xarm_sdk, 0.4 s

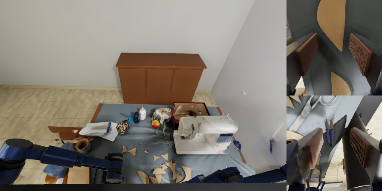R 133 -205 113, -8 36 -93, -97 -23 0, 37. L 158 131 17, -1 0 -100, 100 -5 -1, 41. Base. Camera 21 2 952, 73 0 -69, 0 -100 -1
right.set_servo_cartesian([133.0, -205.2, 113.3, -179.9, 21.6, -76.4])
right.set_gripper_position(416)
left.set_servo_cartesian([157.7, 130.8, 17.3, -179.3, 0.0, 86.9])
left.set_gripper_position(460)
base.move(0.0, 0.0, 0.0)

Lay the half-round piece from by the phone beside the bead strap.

right.set_servo_cartesian([133.0, -205.1, 113.2, -179.9, 21.6, -76.3])
right.set_gripper_position(417)
left.set_servo_cartesian([154.4, 128.9, 43.2, -179.2, 0.1, 86.7])
left.set_gripper_position(480)
